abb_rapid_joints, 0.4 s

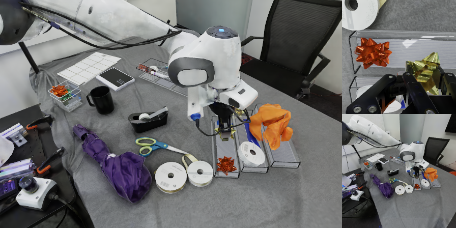R joints -23 58 -15 -67 15 131 -1, 671 -426 85, 10 -7 -99, 64 77 1, 33. Camera 285 -726 614, 39 63 -68, 82 -57 -6
MoveAbsJ [-22.8,58.5,-14.6,-66.8,15.3,131.2,-0.6], vmax, fine, tool0;
g_MoveTo 32.8;

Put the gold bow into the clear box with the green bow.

MoveAbsJ [-14.5,35.7,-16.9,-97.4,13.2,137.7,-0.2], vmax, fine, tool0;
g_MoveTo 0.0;
